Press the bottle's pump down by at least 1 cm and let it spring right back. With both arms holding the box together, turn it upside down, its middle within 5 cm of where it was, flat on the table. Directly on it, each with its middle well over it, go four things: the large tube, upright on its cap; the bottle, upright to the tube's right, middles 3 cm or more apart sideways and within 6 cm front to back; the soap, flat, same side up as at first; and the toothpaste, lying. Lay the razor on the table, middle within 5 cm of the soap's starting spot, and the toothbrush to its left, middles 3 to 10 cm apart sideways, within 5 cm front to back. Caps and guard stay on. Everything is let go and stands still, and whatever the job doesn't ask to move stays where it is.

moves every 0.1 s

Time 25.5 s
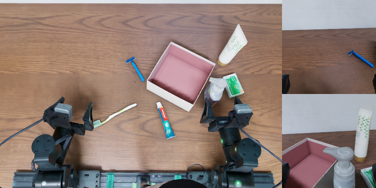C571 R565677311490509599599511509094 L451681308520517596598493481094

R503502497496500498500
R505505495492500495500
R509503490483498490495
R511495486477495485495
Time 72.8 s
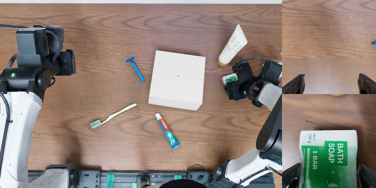C571 R593721339485587547596500529063 L442662338501577564600499500061

R501499500500500500490
R501499500500500500490
R501499500500500500490
R501499500500500500490
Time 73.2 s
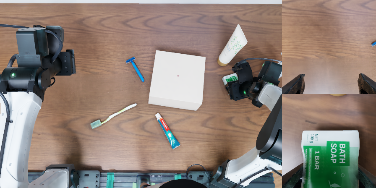C571 R593721339485587547596500529053 L442662338501577564600499500061

R501499500500500500495
R501499500500500500495
R501492499500500500495
R501484498500500500505
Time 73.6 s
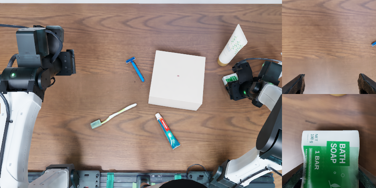C571 R593721338485587546596501529053 L442662338501577564600499500061

R502470498
R504458500503500499500
R507460508506499497500
R510467515509499496500
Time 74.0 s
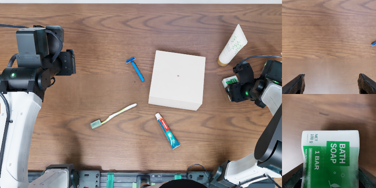C571 R591716334483589542595504529053 L442662338501577564600499500061

R509477513508500497500
R507483510506500498500
R507483509506500498500
R507484509505500498500
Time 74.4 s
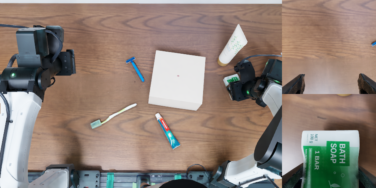C571 R592714335484589543596503529053 L442662338501577564600499500061

R506485509505500498500
R503488508504499499500
R501494504
R500498501
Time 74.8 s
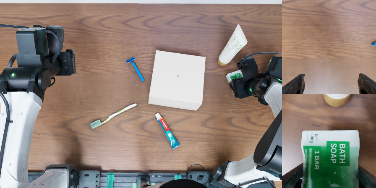C571 R593711337485587547595500530053 L442662338501577564600499500061

hold
hold
hold
hold
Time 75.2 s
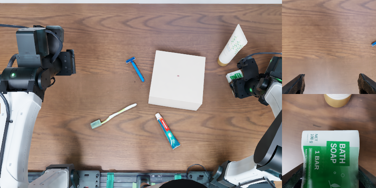C571 R593711337485587547595500530053 L442662338501577564600499500061

hold
hold
R494487499500498499500
R489475498500496499500
R476453499502489498500
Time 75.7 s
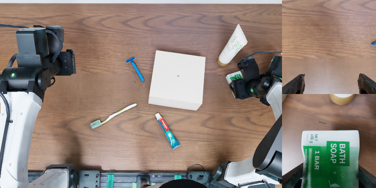C571 R592706335483588544595503531053 L442662338501577564600499500061

R464439500504484498500
R450434499505477498500
R444434497505473499500
R434452494504472500500
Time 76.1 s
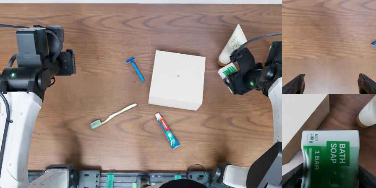C571 R576684332474587541585501552053 L442662338501577564600499500061

R426469492504471500500
R424501488501473500500
R428525487500476500500
R445540487498482500500
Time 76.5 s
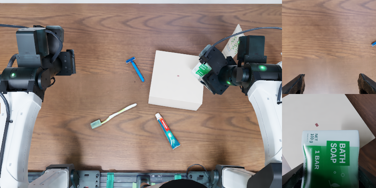C571 R552681331462585537565496576053 L442662338501577564600499500061

R460550484494488500500
R478545488494494500500
R487543490493497499500
R494540491492499499500
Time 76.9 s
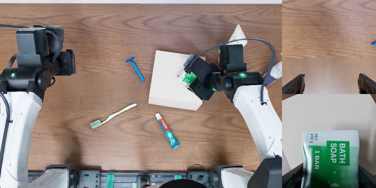C571 R545689329459585534558496581053 L442662338501577564600499500061

R496537491492500499500
R497531491493500499500
R497525491493500499500
R497522492493500499500
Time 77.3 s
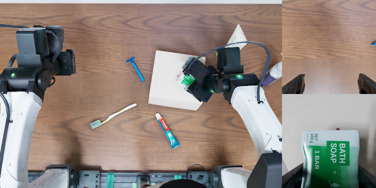C571 R544692329459585533558496581053 L442662338501577564600499500061

R497521492493500499500
R497521492494500499500
R497521492494500499500
R498517493494501499500
R500510496497501499500
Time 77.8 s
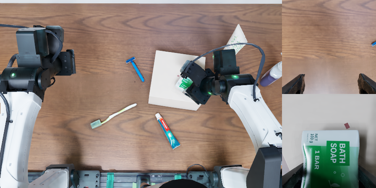C571 R543697327459587529558500581053 L442662338501577564600499500061

R501504499
R501502500
hold
hold
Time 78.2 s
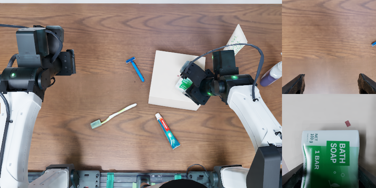C571 R544698327460587529559500581053 L442662338501577564600499500061

hold
R500500500500500500533
R500500500500500500533
R500497499500500500517
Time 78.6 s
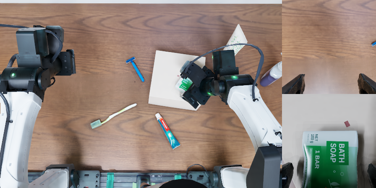C571 R544698327460587529559500581085 L442662338501577564600499500061

R500495499
R502488499501500500500
R503481498
R504470499503500500500
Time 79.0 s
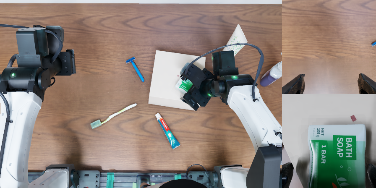C571 R544698324460588525559503581085 L442662338501577564600499500061

R506459503506500501500
R506447501508501501500
R506442496507501500500
R490452477506507500500
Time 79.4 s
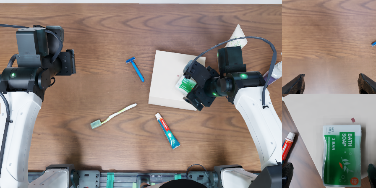C571 R544686321461588526559502581085 L442662338501577564600499500061

R474465461505513500500
R465487446500519500495
R468507443495525499495
R478536455492531498490
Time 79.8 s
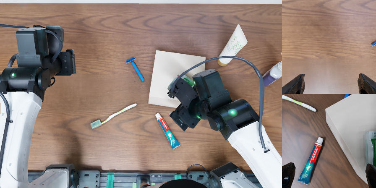C571 R529682303462587531565500576079 L442662338501577564600499500061

R484554467494535497491
R494562479494534496490
R501558487496531496493
R505546498498524496494
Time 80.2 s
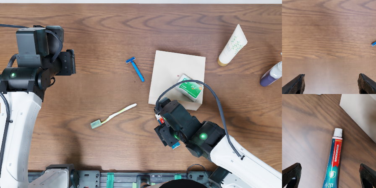C571 R523702294473590533581503559066 L442662338501577564600499500061

R506537501499517496500
R507520504501511497500
R507509503501507498500
R506502503501504498500
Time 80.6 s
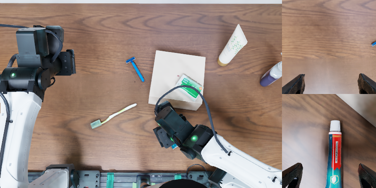C571 R524709294478591535586502550064 L442662338501577564600499500061

R504500503502503498500
R504500503502502498500
R504500503
R503500502
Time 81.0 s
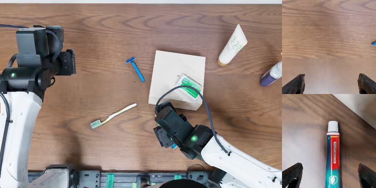C571 R524709294479591536587501549064 L442662338501577564600499500061

R502500501
R502500501
hold
hold
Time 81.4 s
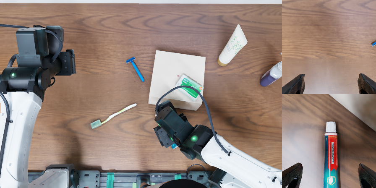C571 R525709295480591537587500548064 L442662338501577564600499500061

hold
R499510504499499500500
R499520508499497500500
R499530507499496499500
R500534504498495499500
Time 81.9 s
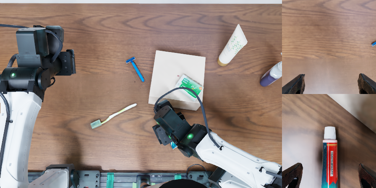C571 R524715297479590538587499549064 L442662338501577564600499500060

R500530500497496499500
R500525498497497500500
R499515499498498501500
R500509499
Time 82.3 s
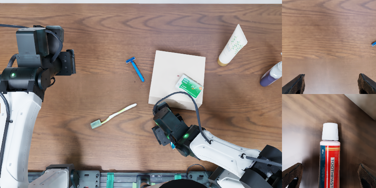C571 R523722298479590537586499551064 L442662338501577564600499500060

R500506498498498500495
R501506497498498500495
R502506497498498499493
R503505497498499499493
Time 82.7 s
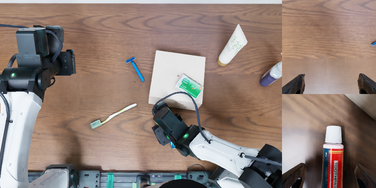C571 R522722298477590537586501552055 L442662338501577564600499500060

R504505497498499499493
R505505497498499498493
R505505498498499498493
R505505498498500498493
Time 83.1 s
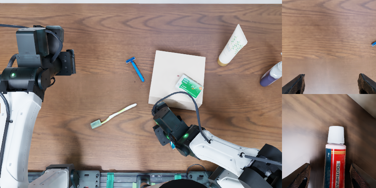C571 R522722298476590536585502553045 L442662338501577564600499500060

R506505498498500498493
R505505498499500498493
R505505497498500498493
R505505497498501498493
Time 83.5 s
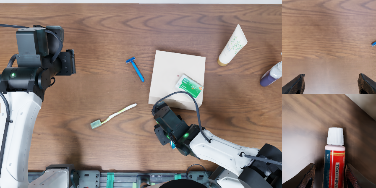C571 R522722298475590536585502553035 L442662338501577564600499500060

R505505497498501498493
R505504497499501498493
R505504497499501498493
R505504497499501498493
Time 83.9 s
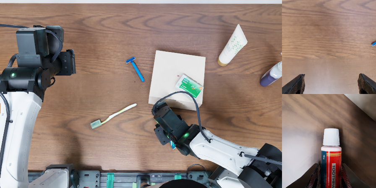C571 R522722298475590536585502553024 L442662338501577564600499500060

R505504497499501498493
R505504497499501498493
R505504497499501498493
R505504497499501498493
